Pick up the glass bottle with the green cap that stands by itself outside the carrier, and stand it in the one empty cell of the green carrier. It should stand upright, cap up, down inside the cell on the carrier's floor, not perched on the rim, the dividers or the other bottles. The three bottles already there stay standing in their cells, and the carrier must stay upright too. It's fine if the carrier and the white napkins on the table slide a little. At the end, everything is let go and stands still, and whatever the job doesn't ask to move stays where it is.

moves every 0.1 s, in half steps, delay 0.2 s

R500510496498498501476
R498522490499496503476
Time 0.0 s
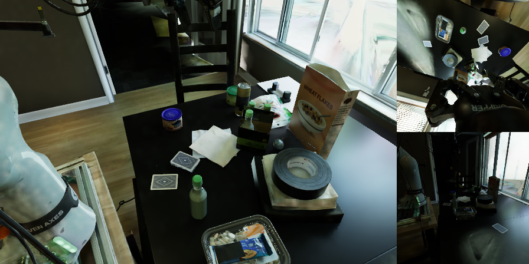C541 R502539368529596505438515577089e383479296

R497550477498488505479
R497574464497482508490
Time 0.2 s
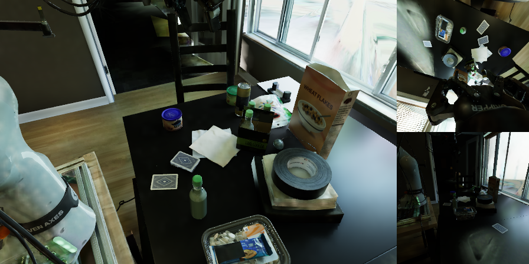C541 R502539368529596504438515577080e383479296

R497606449496474511500
R495630439495468513500
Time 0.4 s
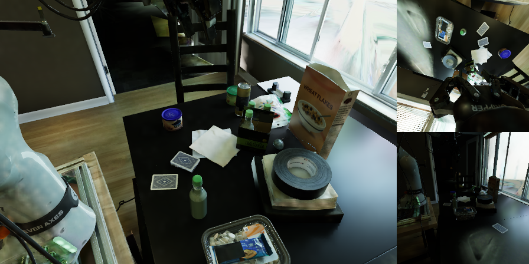C541 R501542367527596504436515575064e383479296

R493646433494464516500
R490654432494462516500
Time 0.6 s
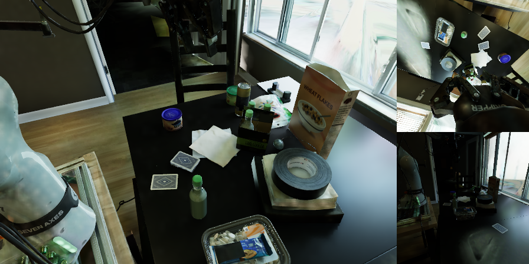C541 R501550363523597504431514572064e384479295

R490658437494460516500
R490660439494460516500
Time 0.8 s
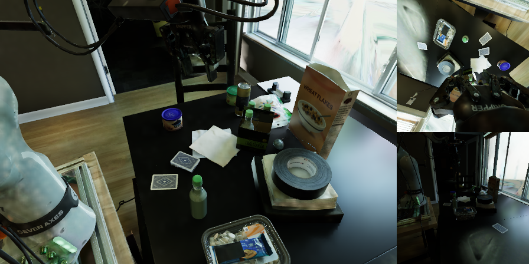C541 R500561357519598504425512566064e385478295

R492658442494460516500
R494656446494462516500
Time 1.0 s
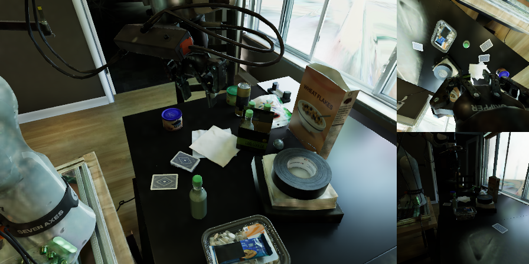C541 R499573352514599503419509558064e388477294

R497642453493464514500
R498630461493468514500
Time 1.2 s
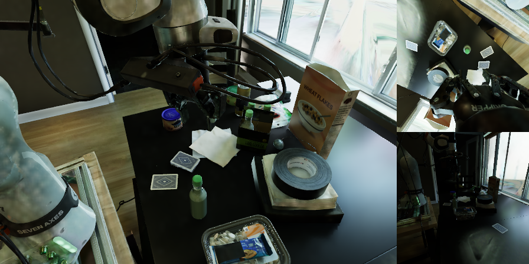C541 R498584347509600503414506551064e392476295

R502608471494474511500
R506590478495478509500
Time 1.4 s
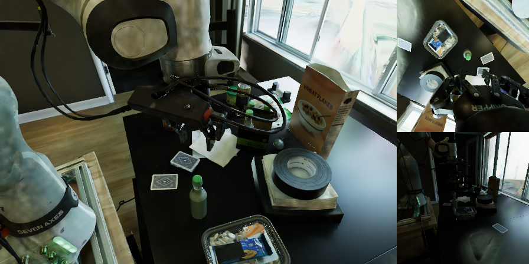C541 R497595343505600502410504543064e399473298

R509566485498484505500
R509548490498490501500
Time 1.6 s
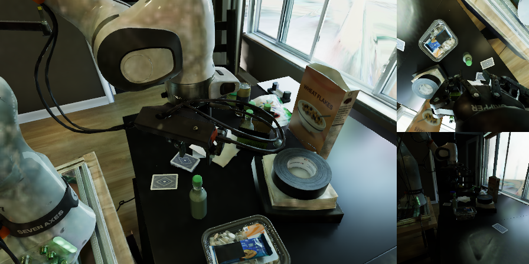C541 R497603340502600501408501538064e405472301

R507528497500494500500
R506512499
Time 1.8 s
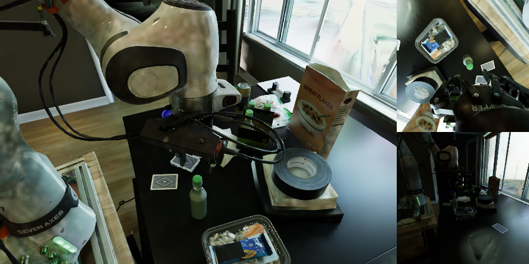C541 R497608339500600500406500535064e410471303

R505504502
R506500504
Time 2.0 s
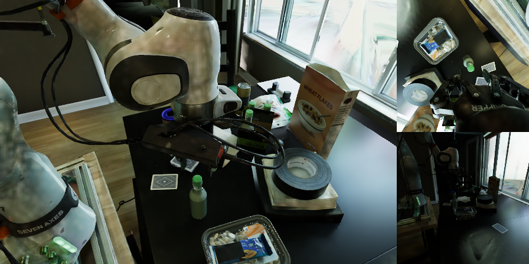C541 R497611338499600500406499534064e413470305

R506498504
R506498504
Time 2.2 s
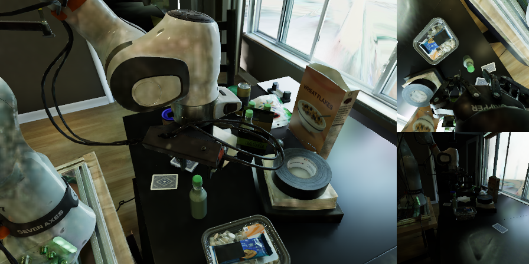C541 R497611338499600500406499534064e414470305

R505498502
R504498500
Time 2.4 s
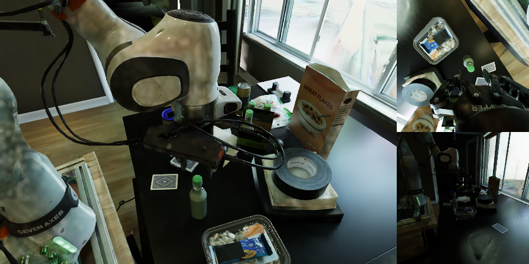C541 R497611339499600500406499534064e414470305

hold
hold
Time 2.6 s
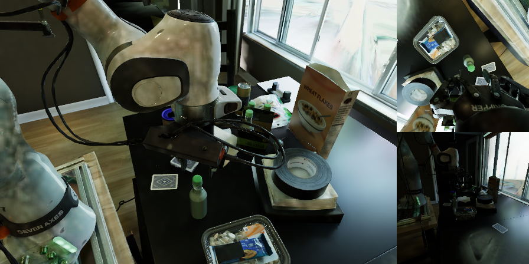C541 R497611339500600500406500533064e414470304

hold
hold
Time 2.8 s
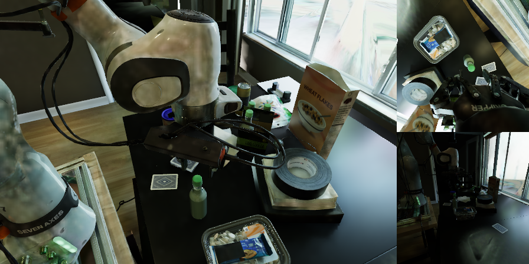C541 R497611339500600500406500533064e414470304

R500508500
R500516500
R498538501
R496560502
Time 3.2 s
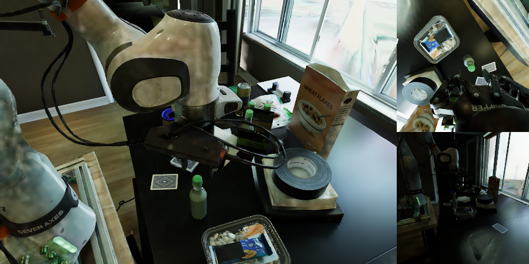C541 R498611339500600501406500533064e414470304

R494570501
R491572500
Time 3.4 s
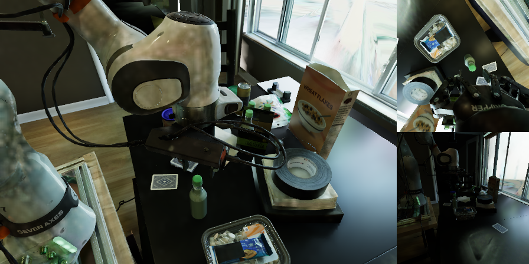C541 R498612339501600501406501533064e416470305

R491558500
R494544501
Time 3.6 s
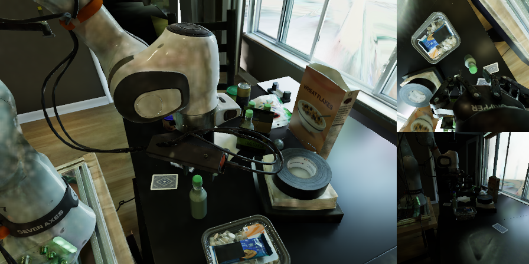C541 R498617339501600501405501532064e420470308

R496528500
R496516502
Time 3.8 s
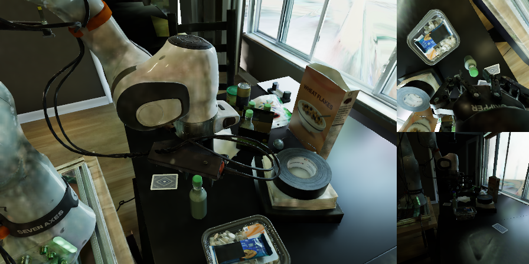C541 R498621339501600500405501532064e424470311

R498508501
R499504503
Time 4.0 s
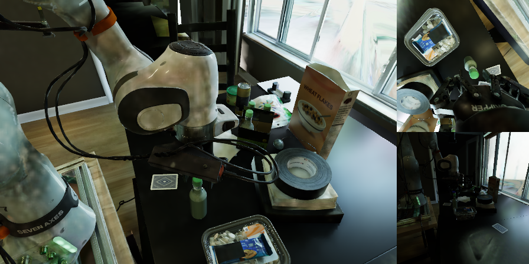C541 R497623339501600500405501532064e426470312

R499504503501502502460
R497504503501502502460
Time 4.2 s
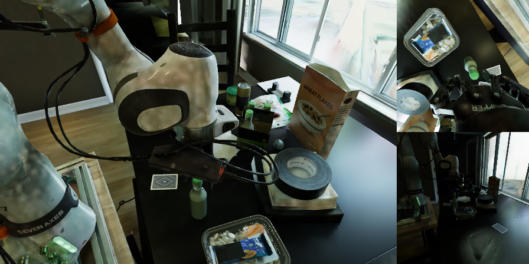C541 R497623339501600499405501532064e427470313

R498504501501502502460
R498504501500500500460
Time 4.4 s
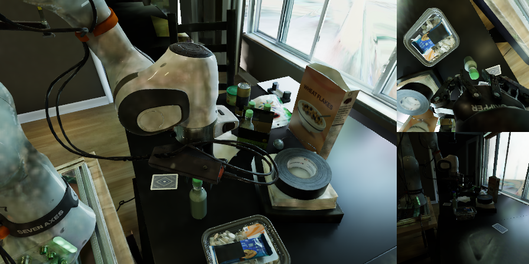C541 R497623339500600500405500532055e427470313

R500502500500500500460
R500502500500500500471
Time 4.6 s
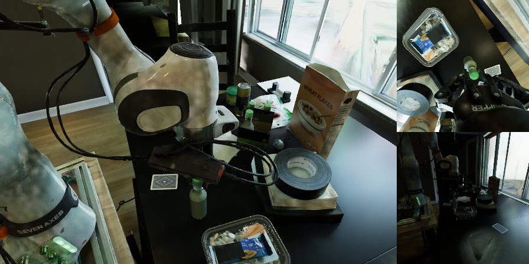C541 R497623339500600500405500533034e427470313

R500500500500500500474
R500500500500500500474
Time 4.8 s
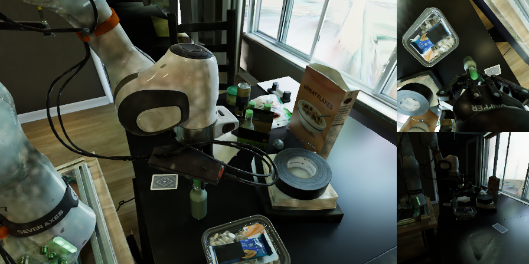C541 R497623339500600500405500533026e427470313

R500500500500500500474
hold
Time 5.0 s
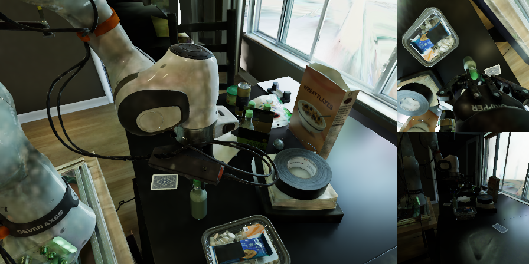C541 R497623339500600500405500533026e427470313

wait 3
R500488500
R500474500
R500438500
R500402500
R502352499
R502316499
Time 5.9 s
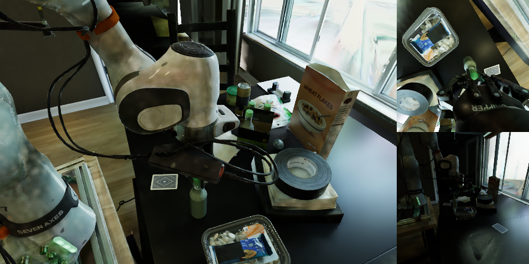C541 R497622339499600500405499532026e426470312

R510294509500504496490
R518290516499504494490
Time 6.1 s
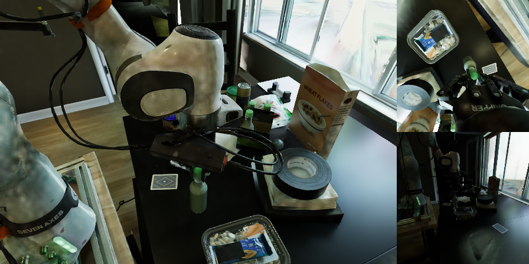C541 R498614340498600500405498531026e419470308

R538308538498504495490
R557330556496506495490
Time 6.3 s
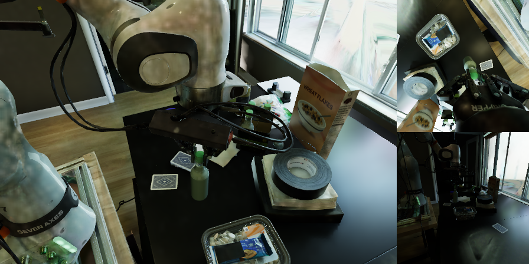C541 R499600342498600501405498531026e409471302

R579372585497506499490
R598406608496506502490
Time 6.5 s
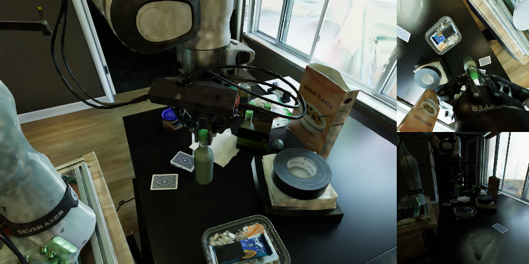C541 R502586345500600502405500530026e403472298

R613446623493506505490
R626474628492506506490
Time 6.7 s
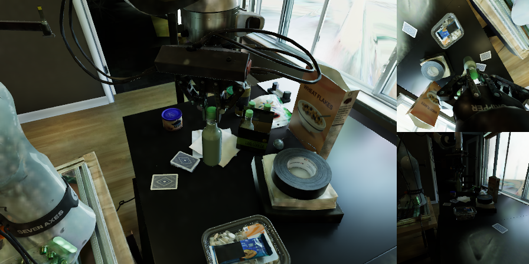C541 R507576352502600503405501530026e404472299

R632492632490506507490
R637498632490506507490
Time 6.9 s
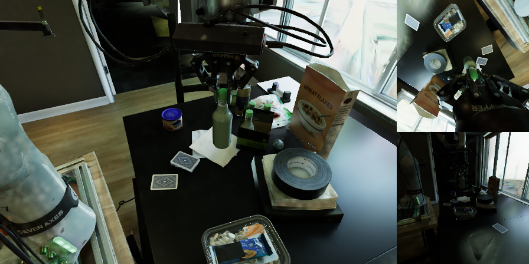C541 R515572361503600504405501530026e412470304

R639500631492506506490
R638498629493506505490
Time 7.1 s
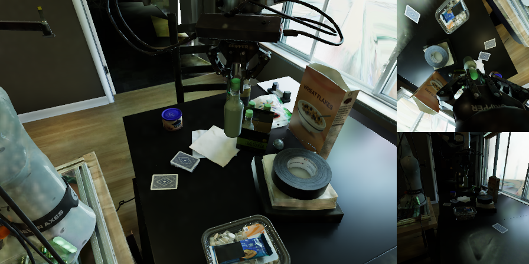C541 R523572371502600503405501530026e422470313

R628502616493506503490
R618506603493506503490
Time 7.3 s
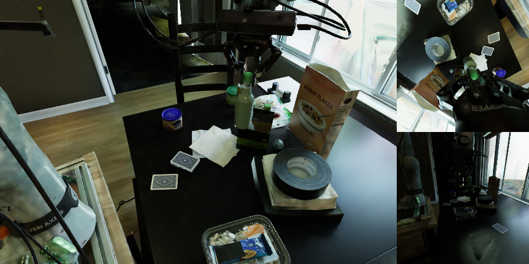C541 R532573382501600503405501530026e431471323

R597512582495508502490
R581516565495508502490
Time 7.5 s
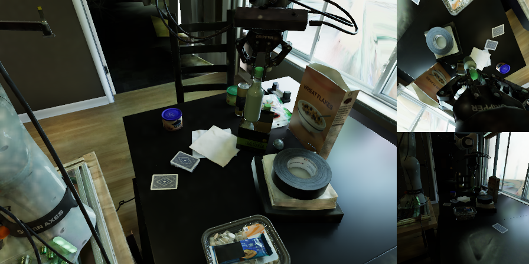C541 R540575391501600502404500530026e440475331

R560510541495508502490
R544504525496508502490
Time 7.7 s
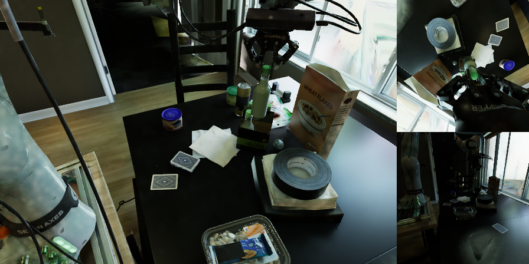C541 R547578398501600502404500530026e447479337

R527490508496508502490
R516480497496508502490
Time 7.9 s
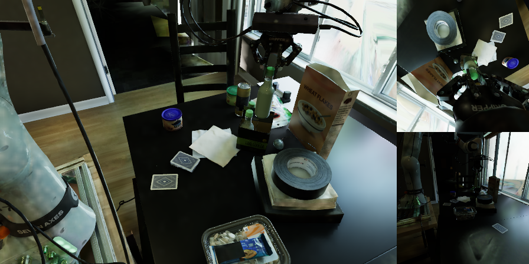C541 R551581402501600501404500530026e451482342

R509472490498508501490
R506470489498508501490
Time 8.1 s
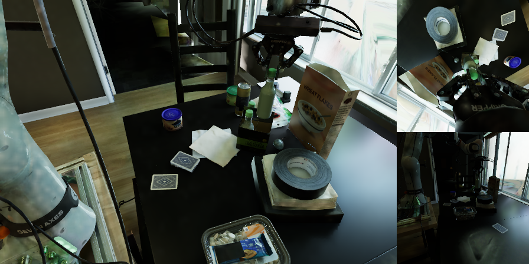C541 R553583404500600501404500530026e453484343

R505470487498508501490
R504472485498508501490
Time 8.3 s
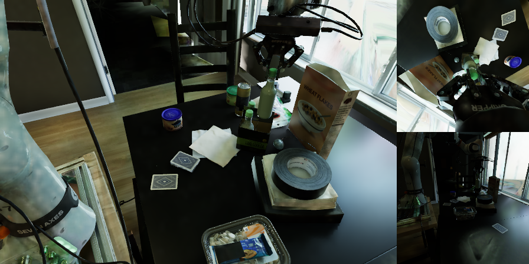C541 R553583404501600501404500530026e453484344

R504476485498506501490
R502482486
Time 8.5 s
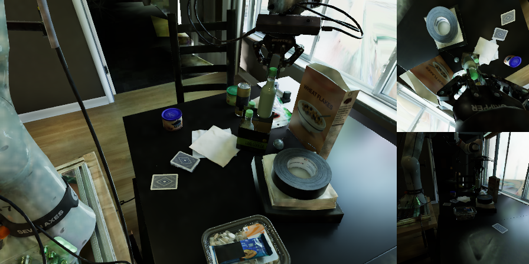C541 R553582404500600501405500531026e453484344

R501488487
R498494490
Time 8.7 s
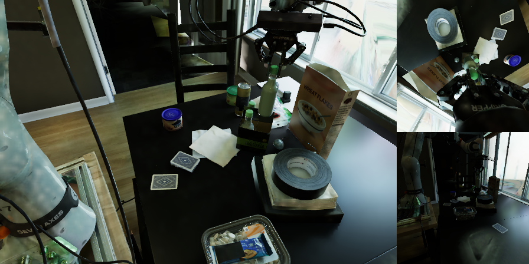C541 R554580404500600501405500532026e453484344

R496498495
R497500497
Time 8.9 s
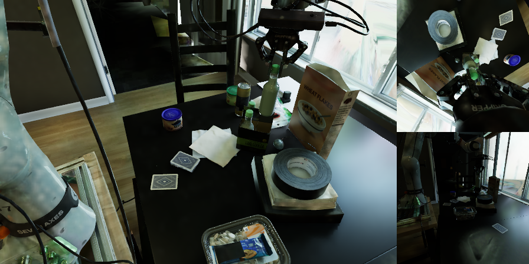C541 R554579403500600501406499533026e453484343

R497502497
R496502500
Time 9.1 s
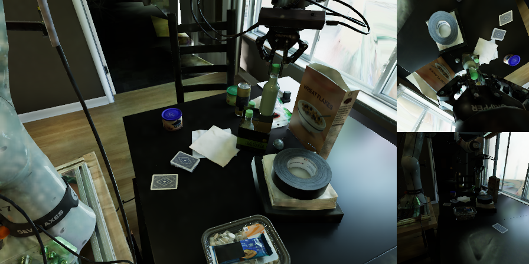C541 R554579403500600500406500533026e453484343

R496502500
R496502500
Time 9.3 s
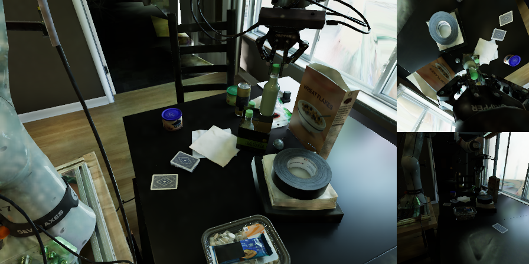C541 R554579403500600500406500533026e453484343

R497502499
hold
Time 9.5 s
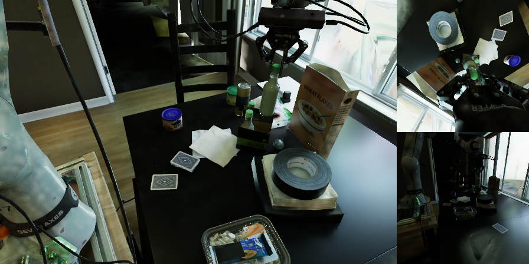C541 R554579403500600500406500533026e453484343

hold
hold
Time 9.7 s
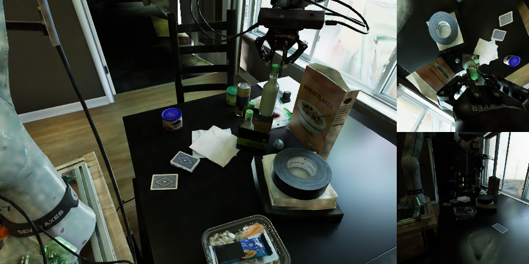C541 R554579403500600500406500533026e453484343

hold
R501508502
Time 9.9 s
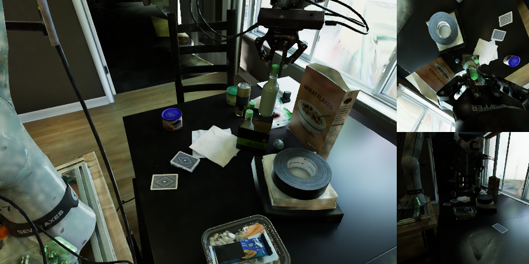C541 R553579402500600500406500533026e453484343

R501516502
R504534505
R508550509
R514564516
